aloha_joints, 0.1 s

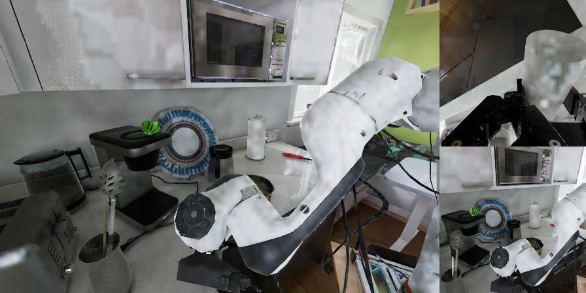R joints -17 16 40 -121 -51 118 128, 549 88 27, 15 -53 -84, 97 26 1, 45. Camera 370 443 515, 40 -84 -36, -90 -43 0
[-0.293, 0.273, 0.696, -2.114, -0.886, 2.053, 2.234, 0.51]

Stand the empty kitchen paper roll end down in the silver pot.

[-0.271, 0.313, 0.696, -1.978, -0.856, 1.965, 2.160, 0.05]
